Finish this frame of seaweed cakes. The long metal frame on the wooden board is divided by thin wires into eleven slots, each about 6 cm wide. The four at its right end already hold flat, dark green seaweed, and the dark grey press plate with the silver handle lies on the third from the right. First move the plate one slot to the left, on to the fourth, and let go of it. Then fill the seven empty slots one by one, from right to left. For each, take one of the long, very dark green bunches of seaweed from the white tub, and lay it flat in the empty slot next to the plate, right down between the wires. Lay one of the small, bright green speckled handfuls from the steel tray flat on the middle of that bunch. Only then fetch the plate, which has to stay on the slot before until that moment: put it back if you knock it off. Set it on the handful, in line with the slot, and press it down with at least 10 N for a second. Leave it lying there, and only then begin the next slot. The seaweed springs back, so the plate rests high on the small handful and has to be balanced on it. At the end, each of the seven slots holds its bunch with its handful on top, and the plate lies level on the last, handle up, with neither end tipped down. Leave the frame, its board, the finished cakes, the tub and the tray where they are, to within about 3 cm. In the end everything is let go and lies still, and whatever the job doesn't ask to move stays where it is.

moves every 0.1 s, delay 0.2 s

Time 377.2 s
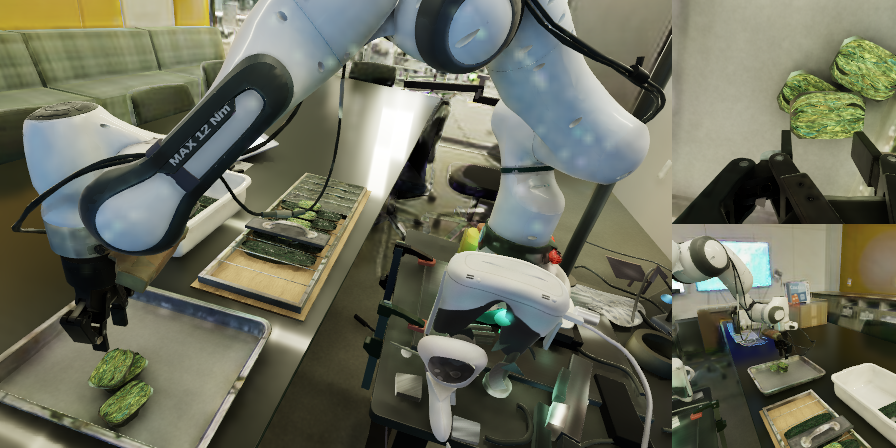C530 R427623357497600500495500400048e530499380

R496514493
R497513494
R498513495
R498513495
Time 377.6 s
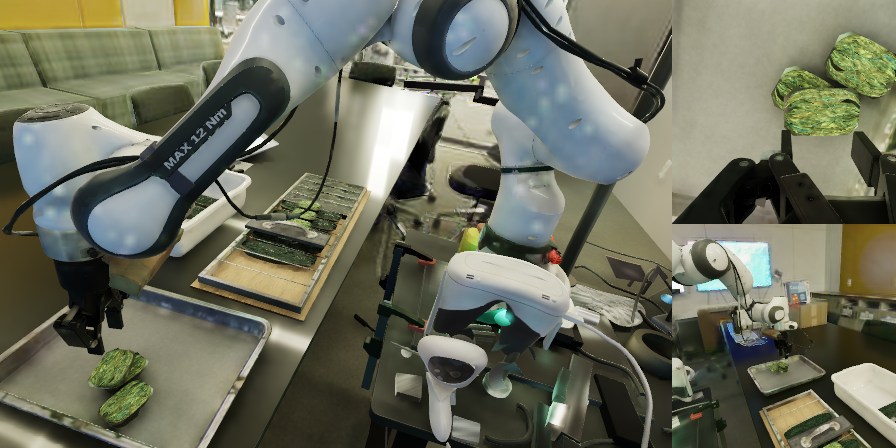C530 R427623356497600500496500400048e530500380

R498512495
R498509496
R498505498
hold
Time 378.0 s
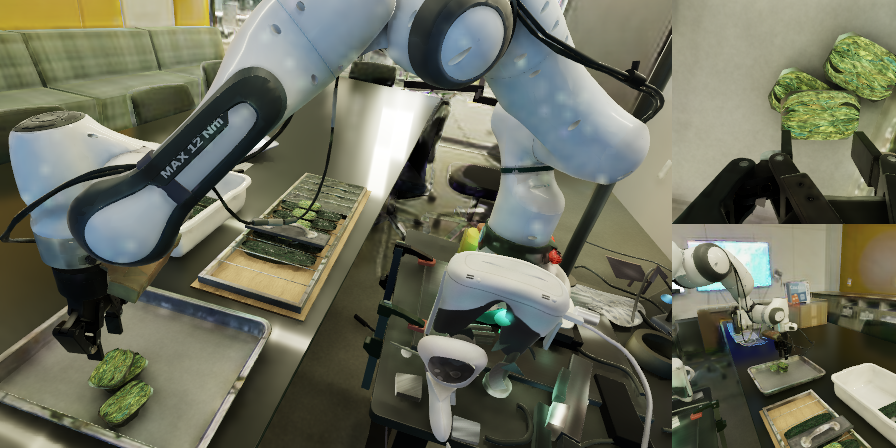C530 R426626355498600501497500400048e529502379

R500498501
R501497501
R501497502
R502498502
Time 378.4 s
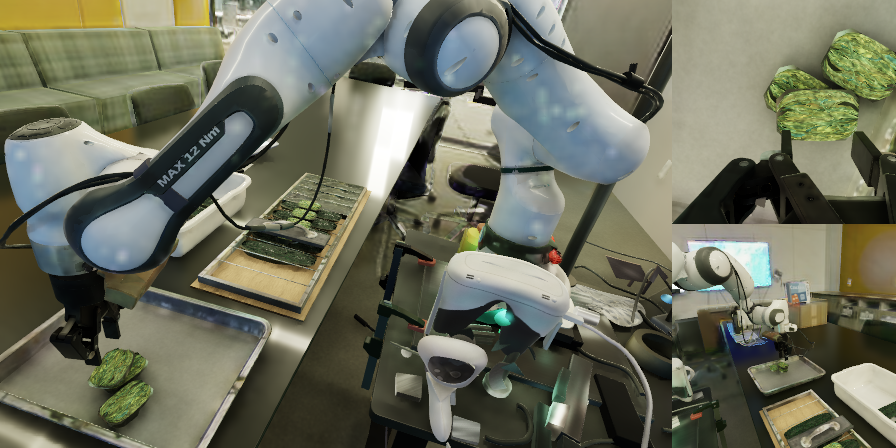C530 R426627354498600501497501400048e528504379

R502498502
R502498502
R502498502
R502498502
R502498501
R502498500
R502498500
R502499500
R502499500
R502500500
R502500500
